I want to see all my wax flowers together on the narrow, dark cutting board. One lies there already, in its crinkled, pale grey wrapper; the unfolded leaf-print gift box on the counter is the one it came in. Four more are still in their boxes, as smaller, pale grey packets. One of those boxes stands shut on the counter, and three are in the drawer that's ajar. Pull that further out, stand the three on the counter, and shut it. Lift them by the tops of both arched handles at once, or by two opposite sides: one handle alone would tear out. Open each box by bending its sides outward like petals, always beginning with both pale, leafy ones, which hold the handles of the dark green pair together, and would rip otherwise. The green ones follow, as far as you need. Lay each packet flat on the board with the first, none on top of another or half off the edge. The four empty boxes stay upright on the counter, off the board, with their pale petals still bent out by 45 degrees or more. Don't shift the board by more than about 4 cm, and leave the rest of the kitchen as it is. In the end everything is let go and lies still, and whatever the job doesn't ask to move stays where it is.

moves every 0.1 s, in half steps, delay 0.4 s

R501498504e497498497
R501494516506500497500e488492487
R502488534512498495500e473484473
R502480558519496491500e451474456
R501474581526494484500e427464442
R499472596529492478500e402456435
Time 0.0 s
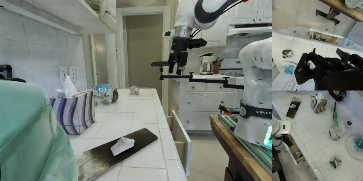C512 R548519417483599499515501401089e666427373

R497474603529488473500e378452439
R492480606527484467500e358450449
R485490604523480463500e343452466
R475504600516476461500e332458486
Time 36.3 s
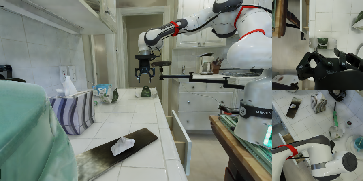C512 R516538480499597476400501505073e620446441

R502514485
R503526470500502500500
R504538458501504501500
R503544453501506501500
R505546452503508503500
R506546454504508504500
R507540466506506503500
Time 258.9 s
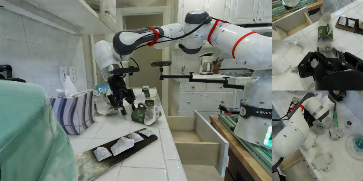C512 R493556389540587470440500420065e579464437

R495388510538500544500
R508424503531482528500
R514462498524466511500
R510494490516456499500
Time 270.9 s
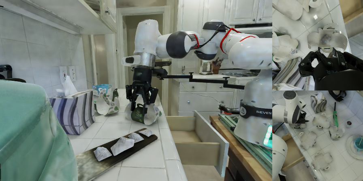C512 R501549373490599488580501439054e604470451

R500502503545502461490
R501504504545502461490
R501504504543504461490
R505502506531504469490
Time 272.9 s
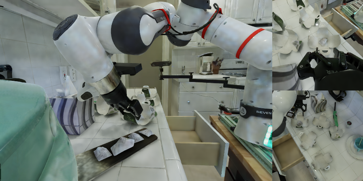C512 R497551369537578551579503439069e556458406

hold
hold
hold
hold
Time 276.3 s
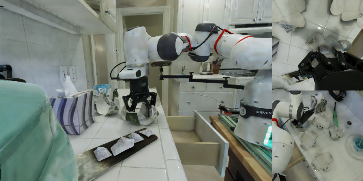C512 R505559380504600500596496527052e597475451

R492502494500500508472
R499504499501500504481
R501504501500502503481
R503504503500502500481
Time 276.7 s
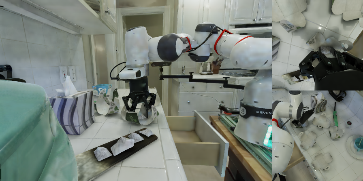C512 R503558379501600500596499528040e597476451

R504504504
R504504504
R504504504
R504504504
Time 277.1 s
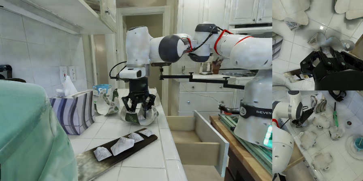C512 R503559379500600500596500529040e597476451

R504486504
R504470504
R504434504
R506400503
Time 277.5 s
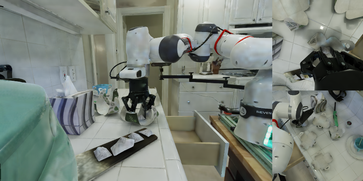C512 R503559379499600499596501528040e598475451

R506366503
R504348504
R503384506
R503424506504496496490
R504458507503496494490
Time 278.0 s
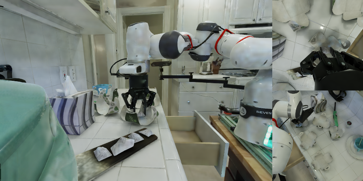C512 R503551378499600498596502527040e599473451

R505472506500496494490
R504472504499496496490
R504472504499496496490
R501474504
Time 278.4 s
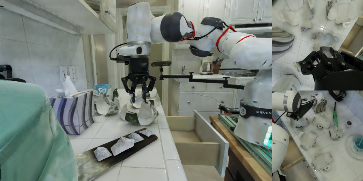C512 R503539379498600500596502526040e601468450

R500480503
R499490501
hold
hold
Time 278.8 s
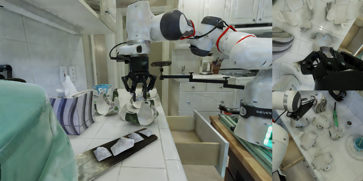C512 R504537379499600500596501527040e601468450

hold
hold
hold
hold
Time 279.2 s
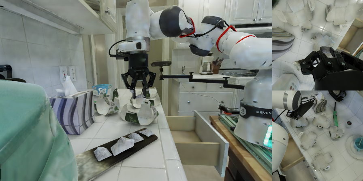C512 R503536380500600500596500528040e600467449

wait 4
R486502470500514500490
R471502445500528500490
R467502438500532500490
R456502426500540500490
R451502423500544500490
R454500436501540501490
R452500436503544500490
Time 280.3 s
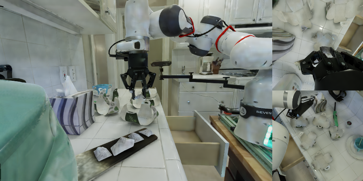C512 R502536374500600500598500520040e596467448

R450500432503548500490
R454500442504542502490
R450500437504544502490
R449500433503546503490
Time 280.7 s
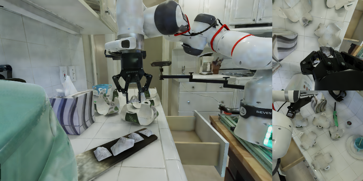C512 R497536363501600499600499502040e586466442

R456502443503542503490
R451502439503544503490
R450502434504546502490
R456504443503542500490
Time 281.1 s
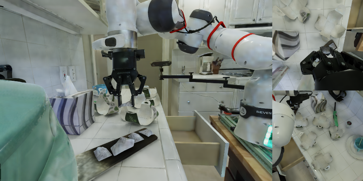C512 R491536352501600499598499482040e577463436

R453504437504544502490
R449502433504546502490
R454502444504542502490
R451504439504544502490
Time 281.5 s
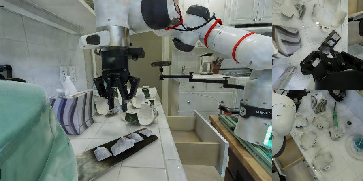C512 R485535340501600499592499461040e568461426

R449504436504546502490
R455506446503542503490
R455520446504542502490
R458532449503544500490
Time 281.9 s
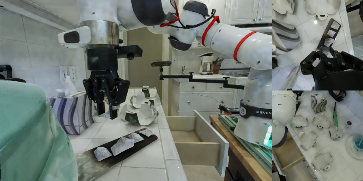C512 R480535331501600499584499445040e562461418

R466534463503536500490
R475546479503524500490
R483552494503514500490
R489556502501510501490
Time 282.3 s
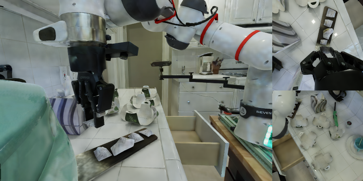C512 R474536321500600499571499430040e556461409

R491556505501506501490
R494552503
R496548501
R496546498
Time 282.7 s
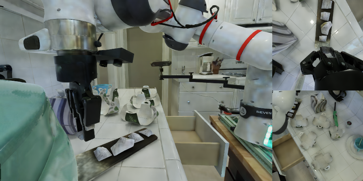C512 R472541318501600500565500424040e553462405

R496546498
R497546497
R497546497
R497542497
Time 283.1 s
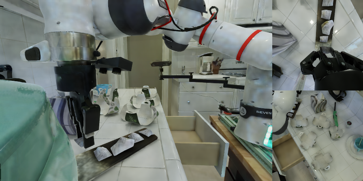C512 R471545318501600500565499424040e553463404

R499536499
R497532500
R497528500
R497526500
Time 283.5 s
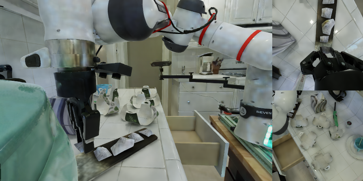C512 R471547318501600500565499424040e552464404

R497526500
R500524500
R503518500
R503508500
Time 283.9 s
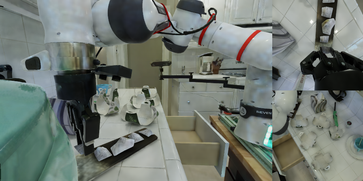C512 R470549318501600500565500424040e552465404

hold
hold
R500496503
R500496503
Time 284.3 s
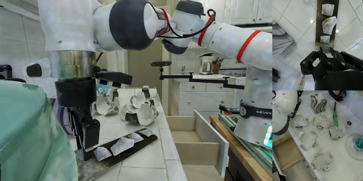C512 R471552318500600500564500423040e552466404

R500496503
R500496503
R500496503
R500496503
R500496503
R500496503
R501512504
R501530504
R503534503
R504534502
R504526499
R503518497
R502514496
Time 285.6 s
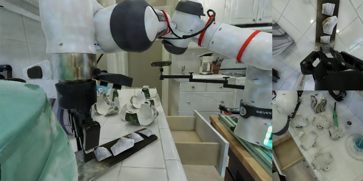C512 R470553318500600501564501423040e551466404

R502514496
R502512496497502497517
R502510496499502499517
R500506497499500499517
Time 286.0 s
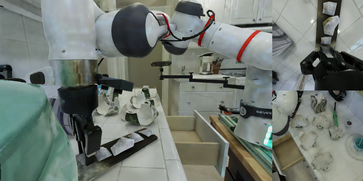C512 R471555318499600501564502423040e551467404

R499502499500500500508
hold
hold
hold
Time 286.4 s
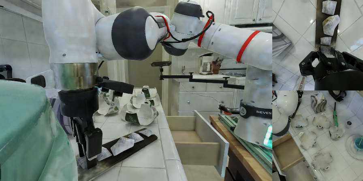C512 R471557318500600501564500423057e551467405

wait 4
R500452500
R503408503
R518372516
R541354536
R541392538
R538438533504498496500
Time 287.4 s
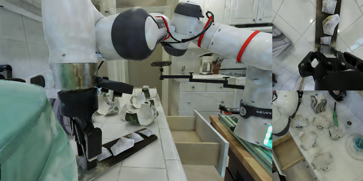C512 R470554317499600499564500423057e552466405

R533478524503496494500
R528498515503496492500
R525500512502496493500
R522498512502496493500
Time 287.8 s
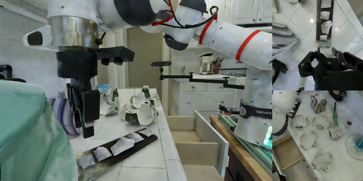C512 R471535319497600499562501422057e555461407

R517496512502496496500
R511494509
R505492506
R503492503
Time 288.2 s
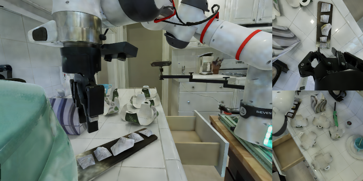C512 R473536320499600500563500422057e556459408

R500494500
hold
hold
hold
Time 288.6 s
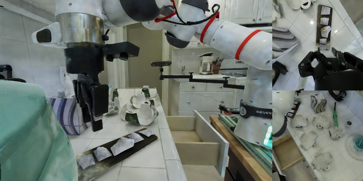C512 R475535321500600500564500423057e557459408

hold
R519502521500506500495
R539500543500510500495
R560500562500514500500
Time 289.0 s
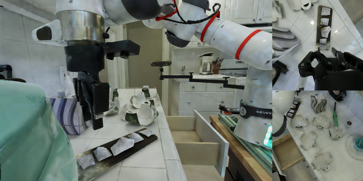C512 R475535322500600501564501423057e558458409

R569498572500518500494
R574496574499520501494
R572496569498520504500
R570496564498520504495
R568496559497520506495
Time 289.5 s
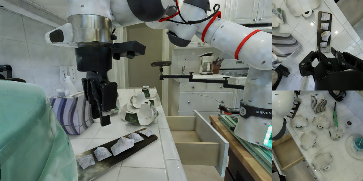C512 R481535329501600501561500421050e563456415

R567494558497520506500
R564492558495520507494
R561490558495520507494
R560490559495522507500
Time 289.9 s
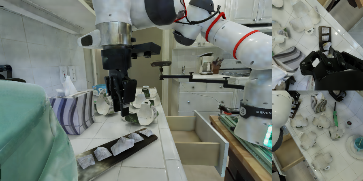C512 R492535341503600502554500416040e573454426

R559488557495522507495
R557486553494520508495
R556484552494520508500
R555482550493520510495
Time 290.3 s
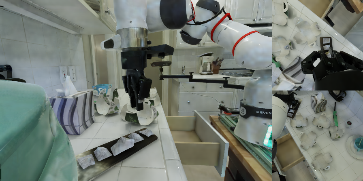C512 R503536353504600503547501412034e586452435

R555482550491520511495
R553480552491520511500
R555480553490520510494
R553478554491522511494
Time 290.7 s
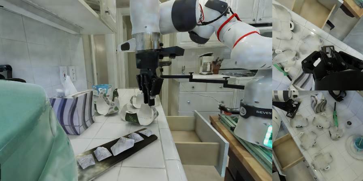C512 R514536364504600504540502408027e600452441

R549476553493520510500
R533474535493516510500
R523474528493514510495
R518474522493512510495
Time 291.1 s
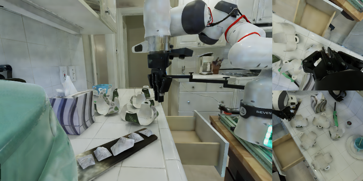C512 R524537374504600504532502405017e615453445

R512474522495512510500
R508474520495510510500
R505472517495510510500
R499472514495508510500
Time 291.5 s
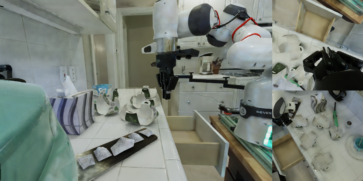C512 R533537381505600502526501403012e628456447

R498472513495508510500
R495474513495508510500
R495474513497508511500
R494474514497506511500
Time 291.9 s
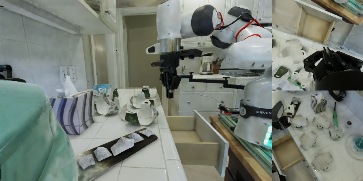C512 R536537384505600502523501403012e633458448

R490472510497506511500
R486472505497504511500
R481474504497504511500
R480474502497502511500
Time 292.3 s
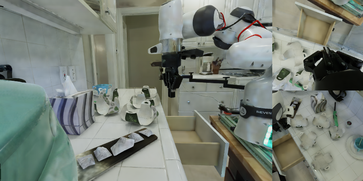C512 R538537386505600502521501402012e636459448

R480474502497504511500
R479474503497504511500
R481478504497504508500
R484484504498502507500
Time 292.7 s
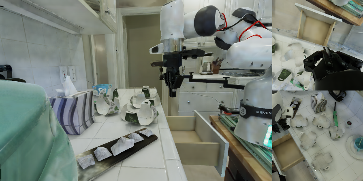C512 R539536386504600502521501402012e638460448

R487492504
R491496502
R493500504
R496502501
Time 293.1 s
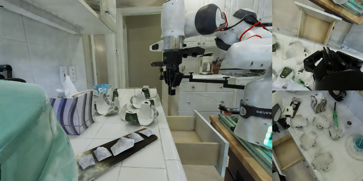C512 R537533386501600500520500402012e639462448

hold
hold
hold
hold
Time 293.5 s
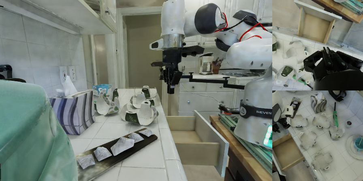C512 R536533386500600500520500402012e640462449

R504508507500500497500e502490496
R514524530503502492500e516474482
R533546568505504485500e541448462
R561574610505506476500e566418433
R592596647504508469500e584390403
R628610665498512466500e588368372
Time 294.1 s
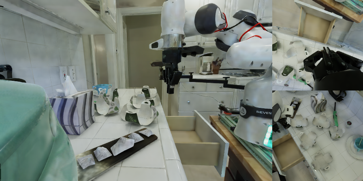C512 R536533387500600500519500402012e641461447

R663616665493516463500e574354347
R694614653489520461500e546352335
R711608631484522463500e512358336
R714594605483524467500e479370348
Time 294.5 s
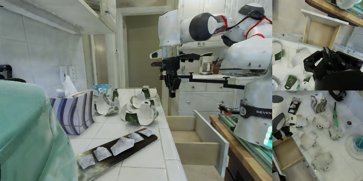C512 R546544405513599503515501401012e649453439

R699578574481524474500e456388369
R668560546484520480500e445410396
R619542523488514487500e445434429
R566528504492508494500e453456459
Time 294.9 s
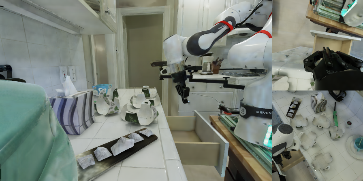C512 R579561430532594493501493400012e658437419

R529518493493504498500
R509512489493502501500
R502510487493502504500
R499510487494502505500
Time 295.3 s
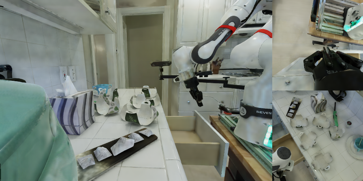C512 R597566436539591487493489401012e656428409

R498510489494502505500
R502508490496500504500
R503506494
R503504497
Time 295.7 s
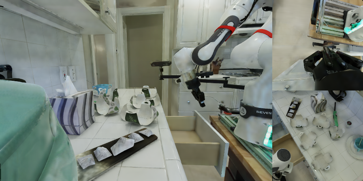C512 R598566436540591487493489401012e653426407

R500502497
hold
hold
hold
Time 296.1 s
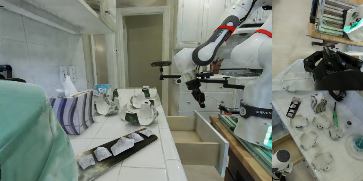C512 R598567435539591485493487401012e652425406

hold
R512526495
R522554488499502501500
R524556491
R526566493e460506542
R526574495504494496500e458514558
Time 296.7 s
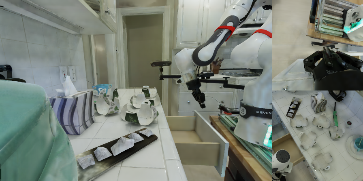C512 R598568434538591484492486401012e651425407

R519560496504494496500
R490542498504498499500
R466524504506498503500
R442516510508500512500
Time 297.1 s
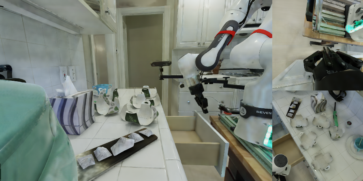C512 R602578432535592481491483402012e648426410

R426512511509502519500
R413514507509504530500
R399516506508504541500
R384516504508506553500e565550535
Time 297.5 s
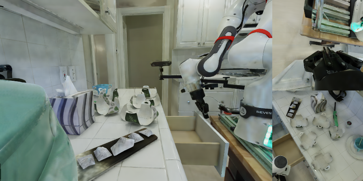C512 R600583431533593482492484402012e646428415

R380516502506508557500e573560541
R384516501505508558500
R500500500500500500500
R500500500500500500500
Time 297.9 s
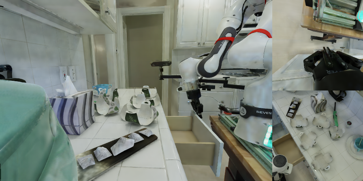C512 R589584433519597486493487401012e647429417

R517496495499498493500
R513496493500498494500
R513496493500496494500e499494493
R510496490500496494500
